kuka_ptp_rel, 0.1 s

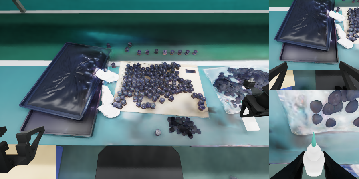R joints -26 75 61 -105 -80 -27 69, 368 -429 47, -17 -2 -98, 3 -100 1, 35. L joints -30 -2 55 146 51 -25 -85, 277 323 200, 71 0 -70, 0 -100 0, 99. Torso joints 78. Base. Camera 218 25 522, 49 1 -87, 0 -100 -1

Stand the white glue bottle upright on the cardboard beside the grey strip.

R: PTP_REL {A1 0.05, A2 1.62, A3 -1.04, A4 -2.75, A5 -0.46, A6 -0.41, A7 -3.73}
R: GRIP(28.4)
L: GRIP(99.3)
